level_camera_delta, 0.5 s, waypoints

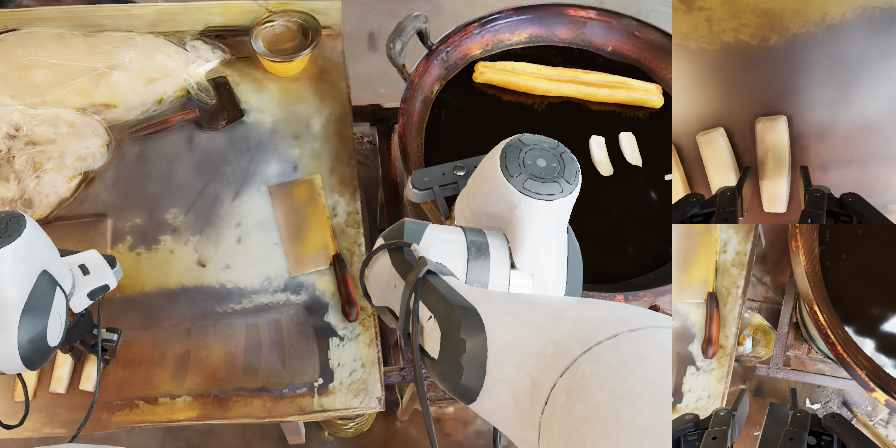R 157 775 339, -4 99 17, 97 0 25, 38. L -385 944 264, -1 99 -12, 99 0 -13, 44. Camera 970, 0 88 47, 100 0 0

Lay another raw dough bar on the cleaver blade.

R500500500500500500499 L498514503500501500499
